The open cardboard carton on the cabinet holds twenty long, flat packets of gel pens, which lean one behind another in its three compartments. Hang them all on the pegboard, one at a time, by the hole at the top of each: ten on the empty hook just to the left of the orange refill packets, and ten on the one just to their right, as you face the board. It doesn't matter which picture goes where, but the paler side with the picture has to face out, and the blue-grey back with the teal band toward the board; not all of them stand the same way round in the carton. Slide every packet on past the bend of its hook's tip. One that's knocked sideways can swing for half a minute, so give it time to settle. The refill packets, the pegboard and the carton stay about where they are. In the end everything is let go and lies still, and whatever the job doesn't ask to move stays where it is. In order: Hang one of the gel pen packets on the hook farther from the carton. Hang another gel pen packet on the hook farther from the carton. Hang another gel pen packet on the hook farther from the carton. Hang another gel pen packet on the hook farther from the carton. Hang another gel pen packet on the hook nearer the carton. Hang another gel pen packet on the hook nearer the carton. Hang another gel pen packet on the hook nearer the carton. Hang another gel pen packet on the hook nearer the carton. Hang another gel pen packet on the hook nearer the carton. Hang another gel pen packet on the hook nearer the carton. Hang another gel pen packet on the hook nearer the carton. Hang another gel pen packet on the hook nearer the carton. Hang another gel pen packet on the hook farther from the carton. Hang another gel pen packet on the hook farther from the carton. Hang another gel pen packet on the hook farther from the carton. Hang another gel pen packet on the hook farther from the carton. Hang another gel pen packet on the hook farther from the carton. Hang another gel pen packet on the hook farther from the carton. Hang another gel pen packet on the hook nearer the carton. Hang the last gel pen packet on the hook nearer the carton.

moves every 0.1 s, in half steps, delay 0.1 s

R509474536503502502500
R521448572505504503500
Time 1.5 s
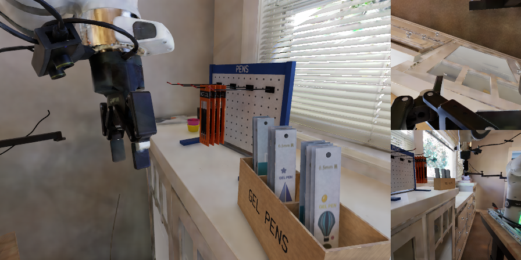C515 R475535328510597480437522574088e364447288

R530424608509508505500
R534410624508510507500
R538408630508512509500
R539410631507512511500
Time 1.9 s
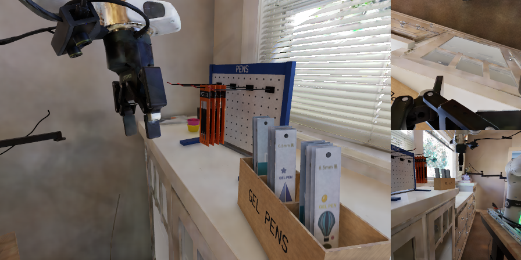C515 R478524343511598486439518577088e369444291

R540412630507512511500
R540412630507512511500
R540410630507512511500
R539408631507510511500
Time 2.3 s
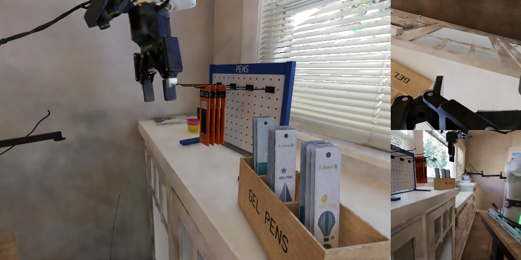C515 R484512361508599491442512580088e380441298

R539410631507510511500
R538410633507510511500
R537424623506510510500
R537438616506510510500
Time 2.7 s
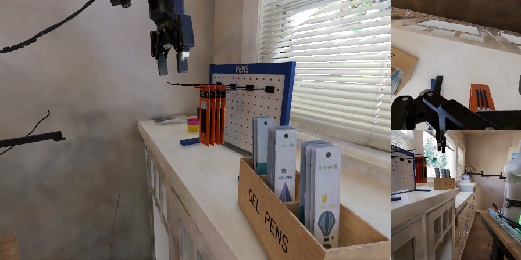C515 R488499379506600495445507583088e391439307

R534452605504508509500
R533462602504508509500
R532468600504506509500
R529472593502506508500
